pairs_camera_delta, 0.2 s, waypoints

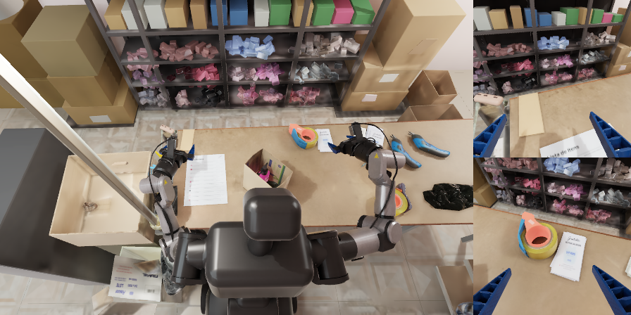R 489 -80 1220, -29 -34 89, 93 -32 18, 101. L -261 -63 1245, 23 -66 72, 97 19 -14, 101. Camera 1209, -2 -51 -86

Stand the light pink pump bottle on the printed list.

L: position x=+60 y=+3 z=-15 rotation rx=-4.3 ry=+4.0 rz=+4.2
